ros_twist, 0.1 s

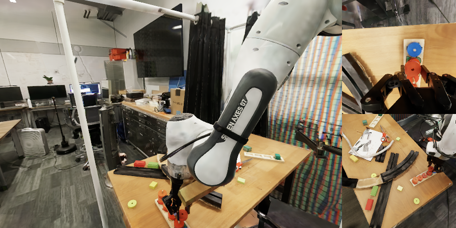R 405 154 66, 0 -2 -100, 24 97 -2, 36. Camera 134 463 518, 69 -68 -24, -71 -71 -3

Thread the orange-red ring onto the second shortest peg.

twist: {linear: {x: -0.002, y: -0.002, z: 0.004}, angular: {x: 0.00, y: 0.00, z: 0.00}}
gripper: {position: 0.000}
